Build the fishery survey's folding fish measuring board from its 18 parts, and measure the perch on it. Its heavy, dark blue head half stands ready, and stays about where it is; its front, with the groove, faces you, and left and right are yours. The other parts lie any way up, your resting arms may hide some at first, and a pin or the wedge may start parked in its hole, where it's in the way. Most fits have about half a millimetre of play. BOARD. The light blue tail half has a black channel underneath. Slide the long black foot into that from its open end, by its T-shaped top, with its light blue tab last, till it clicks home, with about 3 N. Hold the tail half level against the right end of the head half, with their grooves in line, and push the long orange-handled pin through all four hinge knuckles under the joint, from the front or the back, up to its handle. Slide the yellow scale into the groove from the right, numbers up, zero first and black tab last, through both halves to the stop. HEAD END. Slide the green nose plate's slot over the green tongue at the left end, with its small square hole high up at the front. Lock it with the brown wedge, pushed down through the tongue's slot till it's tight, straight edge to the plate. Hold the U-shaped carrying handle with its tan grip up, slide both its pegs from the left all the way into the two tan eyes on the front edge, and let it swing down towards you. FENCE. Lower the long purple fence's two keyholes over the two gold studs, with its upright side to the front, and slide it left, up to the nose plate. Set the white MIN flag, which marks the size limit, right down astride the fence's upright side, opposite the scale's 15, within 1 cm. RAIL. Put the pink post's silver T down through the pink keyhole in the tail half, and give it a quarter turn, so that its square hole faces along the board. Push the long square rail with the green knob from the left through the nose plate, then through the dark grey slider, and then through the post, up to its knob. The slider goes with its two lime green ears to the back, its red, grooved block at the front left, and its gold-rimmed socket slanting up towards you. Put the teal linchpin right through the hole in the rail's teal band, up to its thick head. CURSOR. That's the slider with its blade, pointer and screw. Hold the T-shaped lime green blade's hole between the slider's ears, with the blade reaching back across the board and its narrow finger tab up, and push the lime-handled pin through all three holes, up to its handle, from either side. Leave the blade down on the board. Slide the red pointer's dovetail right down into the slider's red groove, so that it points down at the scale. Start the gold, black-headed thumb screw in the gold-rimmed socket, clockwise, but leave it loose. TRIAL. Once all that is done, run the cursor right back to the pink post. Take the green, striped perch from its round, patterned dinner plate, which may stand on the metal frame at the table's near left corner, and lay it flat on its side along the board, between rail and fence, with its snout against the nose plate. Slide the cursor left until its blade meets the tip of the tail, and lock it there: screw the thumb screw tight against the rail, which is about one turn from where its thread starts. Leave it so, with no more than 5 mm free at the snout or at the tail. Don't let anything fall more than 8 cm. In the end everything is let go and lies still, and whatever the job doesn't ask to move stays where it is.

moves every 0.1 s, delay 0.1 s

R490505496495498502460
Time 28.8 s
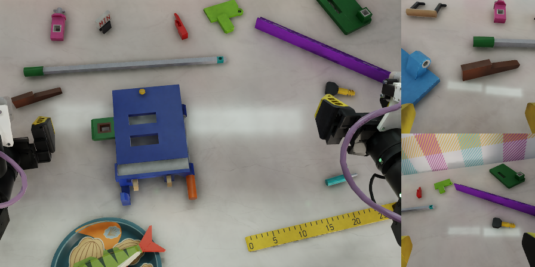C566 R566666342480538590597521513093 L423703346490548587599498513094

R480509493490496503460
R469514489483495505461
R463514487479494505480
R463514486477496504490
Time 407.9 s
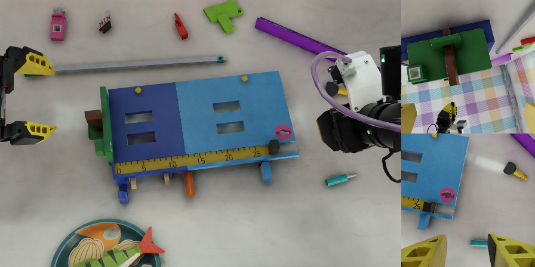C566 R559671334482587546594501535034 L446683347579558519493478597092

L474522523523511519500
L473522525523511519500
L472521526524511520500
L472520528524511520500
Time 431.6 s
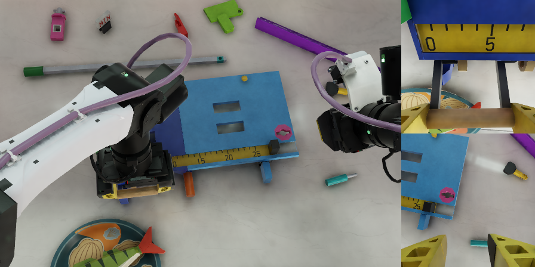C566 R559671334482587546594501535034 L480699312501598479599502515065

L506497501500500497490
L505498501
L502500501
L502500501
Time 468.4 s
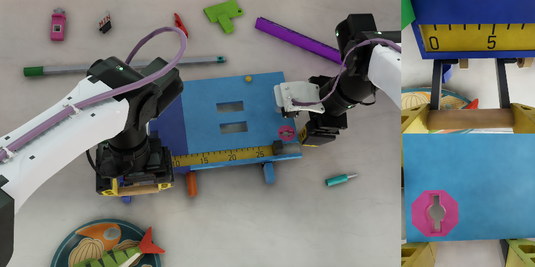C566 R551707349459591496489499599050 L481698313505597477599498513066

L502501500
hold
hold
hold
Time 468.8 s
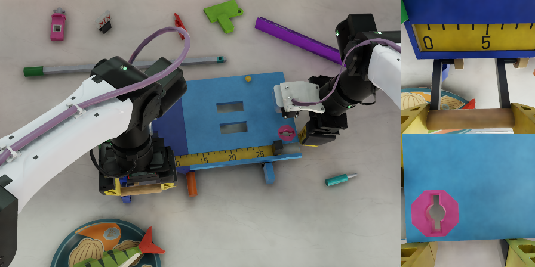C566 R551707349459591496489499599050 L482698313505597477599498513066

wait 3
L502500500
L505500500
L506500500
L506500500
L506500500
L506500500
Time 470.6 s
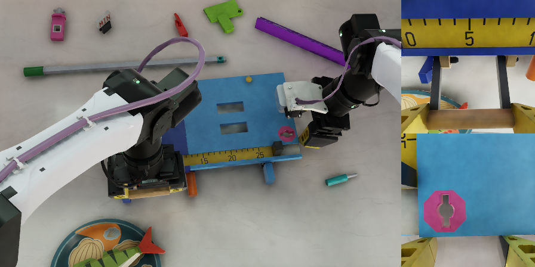C566 R552704348456590493489503599050 L485699312502599487599500513066

R529472508504500496500 L501504498524499501500
R528479507504500494500 L500502500518499500500
R527480507505499493500 L500501501517499499500
R526482506505499493500 L500500501516499499500
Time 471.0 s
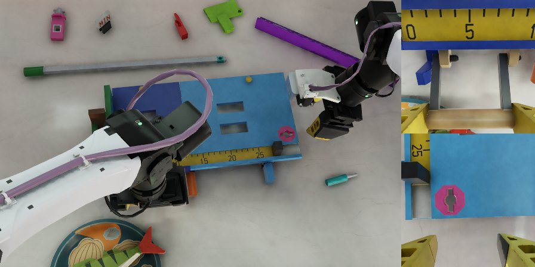C566 R554697348454588492490504599050 L485701310498600506599501512066

R527483507505499493500 L500500500517499499500
R526486508506499493500 L500499502514499499500
R524491508506499493500 L500499502516500499500
R521495507506499493500 L500500501520500499500
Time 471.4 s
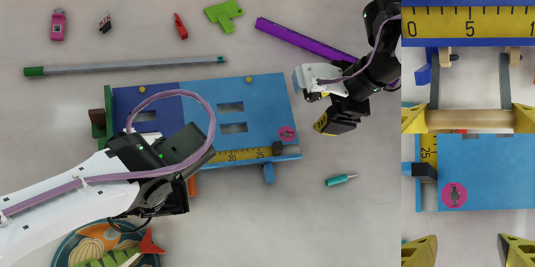C566 R556693348453588491490504599050 L485703309496598518599501513066

R521496508506499493500 L500501499524500500500
R521496509506499493500 L501501501525500500500
R521496510507500493500 L501500501524500500500
R519498509506500493500 L501500501522500499500
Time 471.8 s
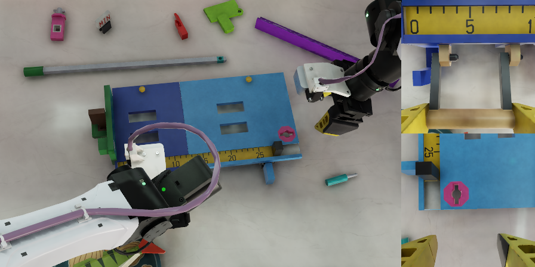C566 R557692348453588492489504599050 L485705309493593537599502513066

R515500506504499493500 L501497502516500498500
R510503505503499494500 L500495502510501498500
R507504504502499495500 L500493501506501497500
R504504503501500497500 L500493500505501497500
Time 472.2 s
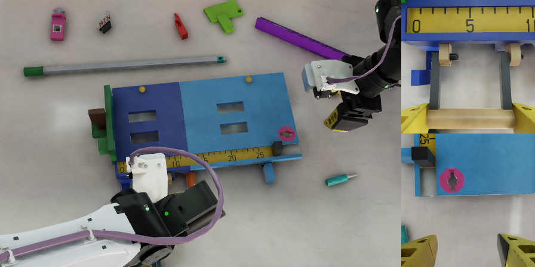C566 R560691349457590494489501599050 L485706309491587548599502514066

R502503503 L500493500505501497500
R500502503 L500493500504501497500
R499502502 L500493501503501497500
R499501501 L500493501502501498500
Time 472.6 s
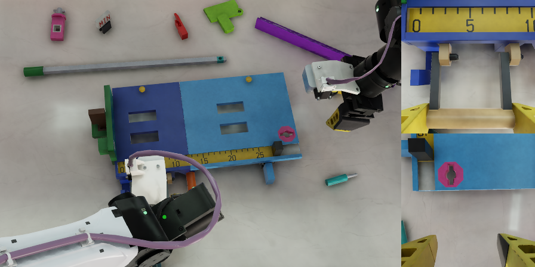C566 R561692350459591495489500599050 L485707309493586550599501513066

L500493501
L500494501
L500495501
L500496501
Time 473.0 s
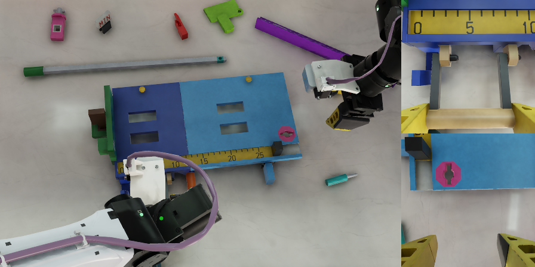C566 R561692350459591496489500599050 L485706309494586551599500513066

L501496501
L501497501
L501498501
hold
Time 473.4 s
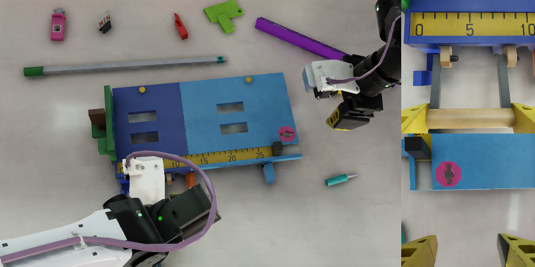C566 R561692350459591496489500599050 L485705309494586551599499513066

hold
L501500500500500500522
L501500500500500501522
L499501501500500501513
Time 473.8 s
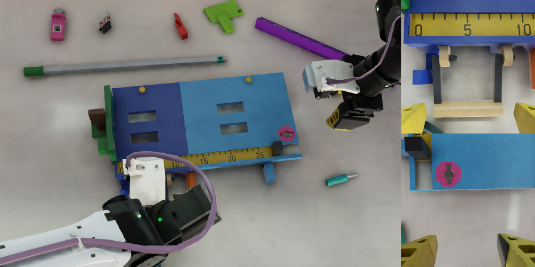C566 R561692350459591496489500599050 L486704308496585552599498512081

L497505503
L496505503
L496505503
L497505502
L498505502
L498499499
L499493496
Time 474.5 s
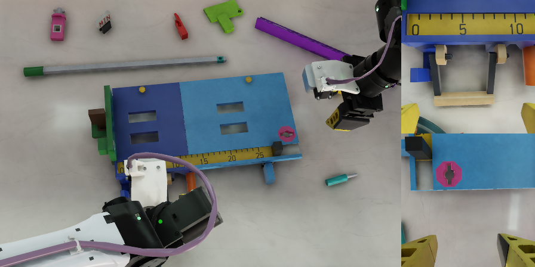C566 R561692350459591496489500599050 L487704308497585552599497511087

L499484492
L497478488
L495473485
L495468483
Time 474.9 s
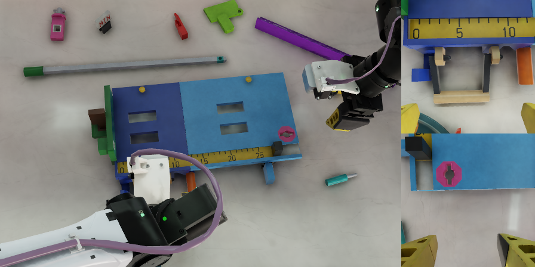C566 R561692350459591496489500599050 L488701308496586551599499511087

L495473488
L493482492
L492491495501497501500
L492494495
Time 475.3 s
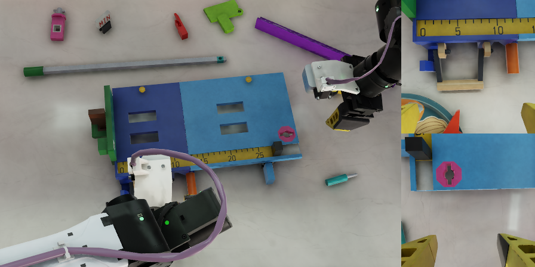C566 R561692350459591496489500599050 L488695305496586551599498510087

L494493496
L496493497
L497493498
L498494499
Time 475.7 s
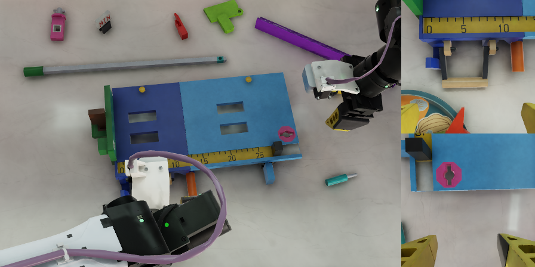C566 R561692350459591496489500599050 L487694304495586551599499511087

L498497500
hold
hold
hold
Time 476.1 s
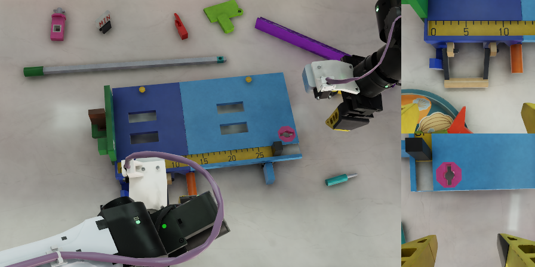C566 R561692350459591496489500599050 L487693304495585552599499512087

hold
R502495506501506503495 L490497505498502501500
R505489511501512506495 L479494511495503502500
R510488522502516508495 L468490517493506502500
R514489532504517509495 L460490519490508503500
R514490537505516508495 L463495513489511504500
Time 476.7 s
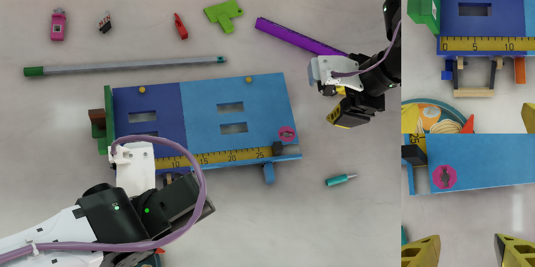C566 R562690352454589499499501600044 L481688309495585552599497513087

R514499541504514508495 L465498510489514504500
R514507543502513508495 L466500509489517503500
R516511546501513509495 L465499510489517502500
R512509535501510507495 L477501505491515501500
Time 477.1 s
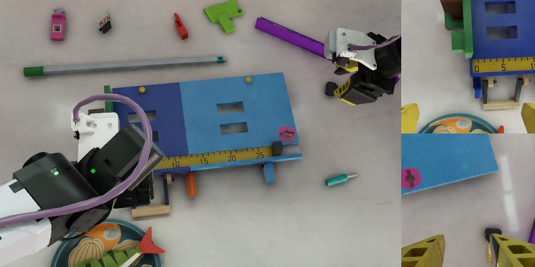C566 R567688362448585509514498599036 L468683315496588547600500508087

R512508533502509506495 L480501505492517500500
R512509533502509506500 L478498508494518499500
R514511539503510507500 L471494514495518497500
R513512530501508506500 L480495510496515497500
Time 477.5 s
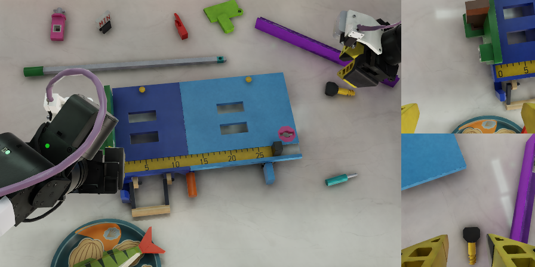C566 R570689371444582515523498597031 L457681319499590543600502499087

R513514529501508506500 L484494510498517496500
R513513531502509507500 L485491513500519496500
R512513531502509507500 L482488516502518495500
R512516529502509507500 L482485518504517495500
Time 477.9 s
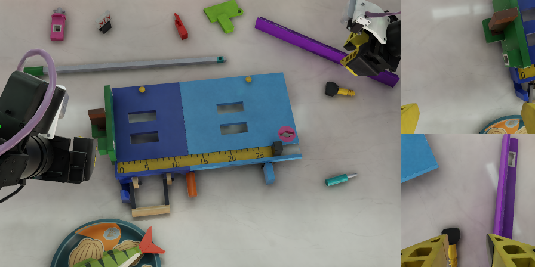C566 R573691379441579520531500595031 L447679323502591541599502490087

R511516526502508507500 L490484517505518495500
R509515524503507506500 L494485516506517495500
R508513522503506505500 L496486515506515495500
R507510518503504503500 L502489512505512495500
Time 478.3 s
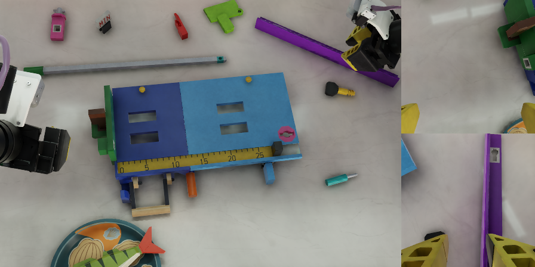C566 R575695384438575523538503592031 L439677326506591541598502481087

R506510516503504503500 L503488512506510495500
R506510515503504503500 L503488512506509495500
R507512514503504504500 L500488513506508495500
R507515512502504504500 L500487514507508495500
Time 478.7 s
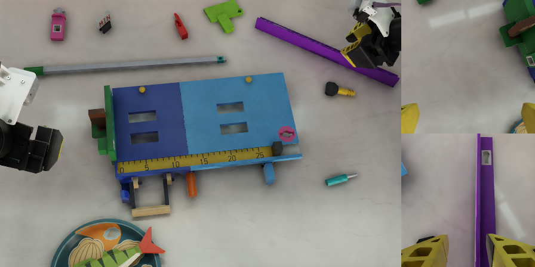C566 R576695386437573526541502591031 L437676327508590542597502476087

R506517510502504504500 L501487515507508495500
R505519509501504503500 L501487515507508494500
R505517509501503503500 L502487515507507494500
R505510510503502502500 L505489514507507494500
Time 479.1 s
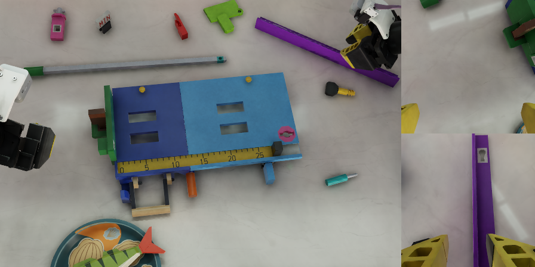C566 R576698387436572528544505590031 L435675328509590543596503473087

R505508509503502501500 L507490512506506495500
R505509508 L508490512506506495500
R505509506 L507490512506505495500
R505507506 L507490512506505495500
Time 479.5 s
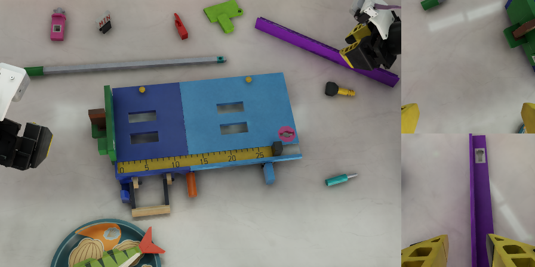C566 R576698387436571529545505589031 L434674328511590543596502471087

R504507505 L507491512506504495500
R503507503 L506493510505503496500
R501508501 L504496507503501497500
R499507500 L502498504
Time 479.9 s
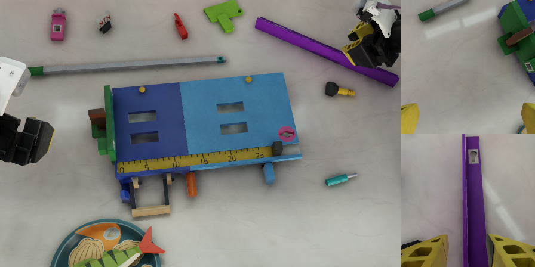C566 R578698389436570532546502589031 L436672330515587546595500468087

R499504500
hold
L499502500
L499502499
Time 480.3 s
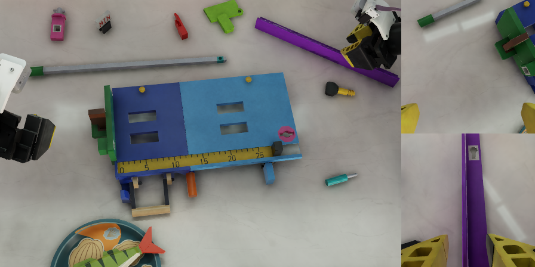C566 R578700389436570531546503589031 L436672331517586548595500468087

L499502499
L499502499
L499502499
L499502499
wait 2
R493504502
R486510504500499500500
R483515505
R480517506
R482513505
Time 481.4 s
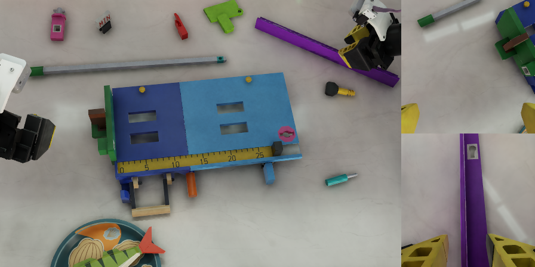C566 R576702390436570531547504588031 L436672331517586548595500468087

R485512505
R488510505
R490511505
R489511504
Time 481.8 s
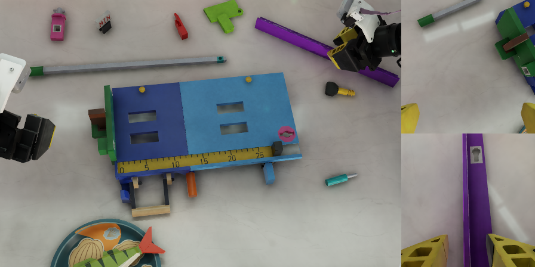C566 R572705391435570531546504588031 L436672331517586548595499468087

R489511503
R489510503
R490510503
R490510503
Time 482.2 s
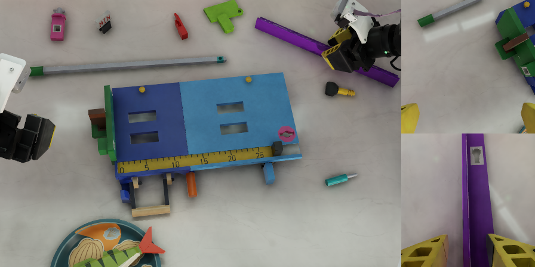C566 R570707392435569531546504588031 L436672331517586548595499468087

R492508502
R494506501
R496505501
R496504500
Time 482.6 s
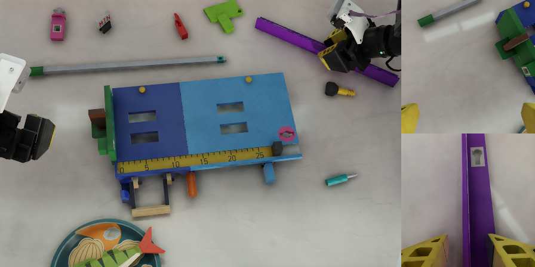C566 R569709393435569531546504588031 L436672331517586548595499468087

R496504500
R496504500
R497503500
R498503500
R500502500
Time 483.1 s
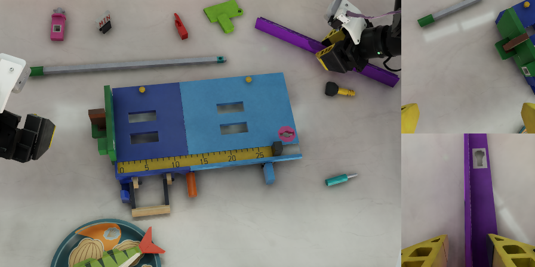C566 R568709393434569531546504589031 L436672331517586548595499468087

R502502500
R502502500
hold
hold
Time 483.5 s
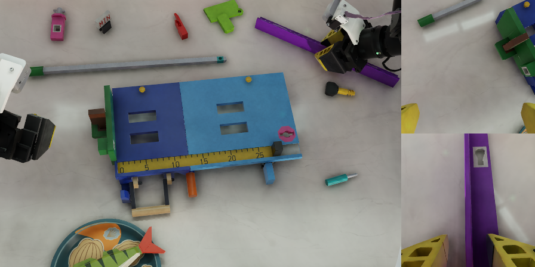C566 R568710393435570531546504589031 L436672331517586548595499468087

R501500500500500500469
R501499500500500500469
R501499500500500500490
hold
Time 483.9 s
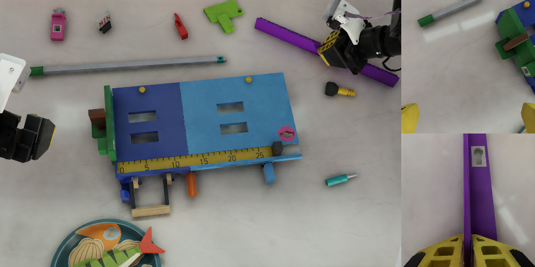C566 R568710393435570531546503589005 L436672331517586548595499468087

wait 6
R501490501
R501480500
R501465500
R500452500
R484455496501496501496
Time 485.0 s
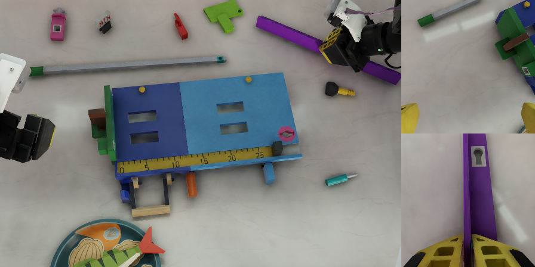C566 R568706393437571531546503589005 L436672331517586548595499468087

R469465491501492501496
R465477488500491502496
R457475486501489501496
R455471487503488501496
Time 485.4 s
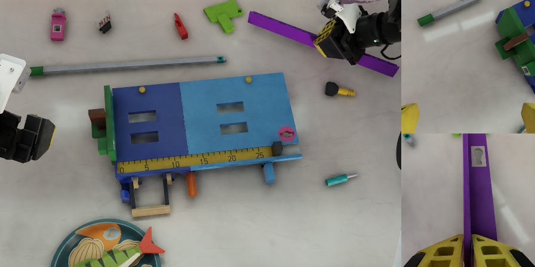C566 R562702392435572526542505591005 L436672331517586547595499468087

R457469486504488501496
R456467485505487501496
R455464483506487502496
R456462482506487502496
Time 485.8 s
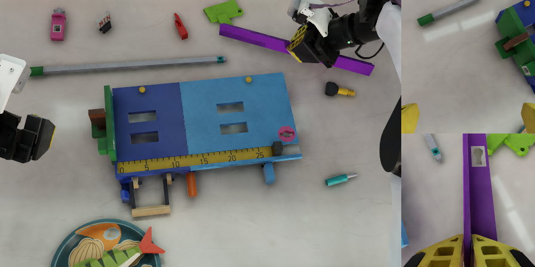C566 R549702388433572517532507595005 L436672331517587547595499468087

R456460480506487502496
R456458478506487502496
R458457477506487503496
R458458475506487503496
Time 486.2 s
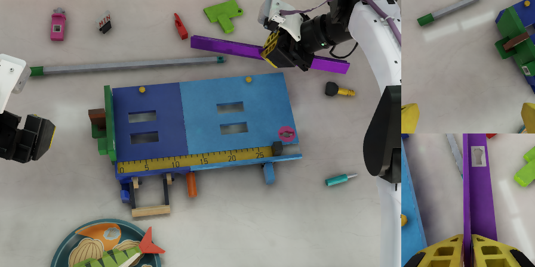C566 R535701383432573509520506598005 L436672331517587547595499468087

R458459473506487503496
R460460472505487503496
R460460471505487503496
R460460470505487504496
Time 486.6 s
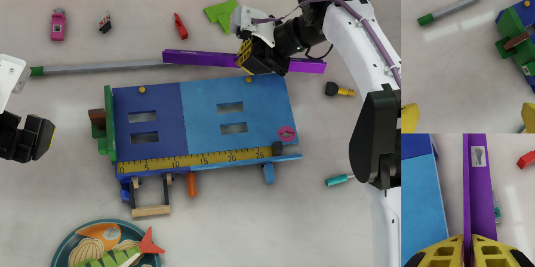C566 R523698377431573502508505600005 L436672331517587547595499468087

R467461473505489504496
R471461474505489504496
R476462476505491504496
R479463477504491504496
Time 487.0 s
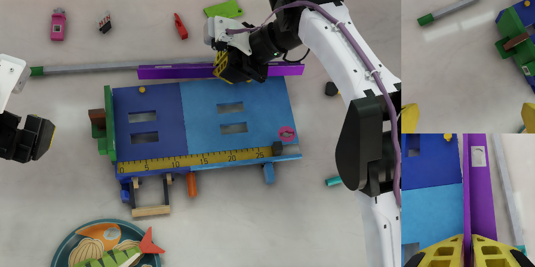C566 R513697370432573495498505600005 L436672331517587547595499468087

R483463481504493504496
R486468484504494504496
R488472486504495504496
R489474487505495505496
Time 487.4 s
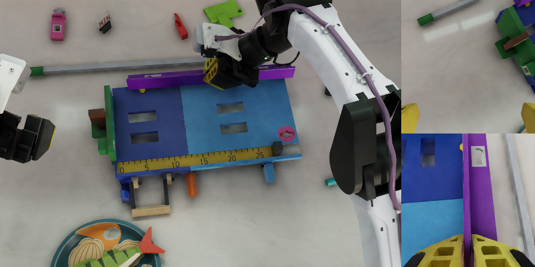C566 R509696366432573491493505600005 L436672331517587547595499468087

R491475488505496505496
R492478491505496504496
R492480494505496504496
R492483494505497504496
